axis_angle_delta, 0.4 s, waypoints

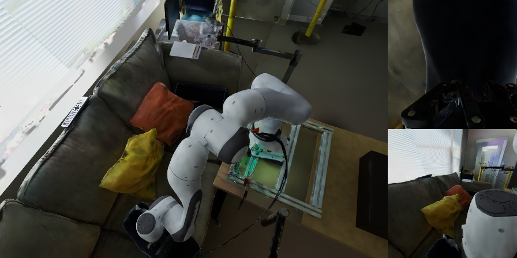R 256 608 330, 0 2 -100, 14 99 1, 26. Camera 49 629 1448, 26 -49 -83, -89 -45 -1

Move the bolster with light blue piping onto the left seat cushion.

position: 2.1 2.1 -2.7; rotation: -0.16 -0.05 0.99 6.0; gripper: 0.0
